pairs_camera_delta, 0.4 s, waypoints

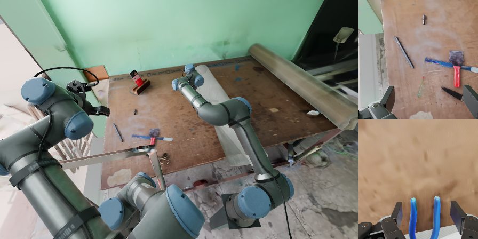R 140 -195 1308, 20 61 77, 7 -79 61, 66. L -384 -18 696, 0 19 98, 99 -10 2, 88. Camera 923, -3 -64 -77

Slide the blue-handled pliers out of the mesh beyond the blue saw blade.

R: position x=+20 y=+6 z=+8 rotation rx=-1.1 ry=+0.2 rz=+0.5 grip=-1
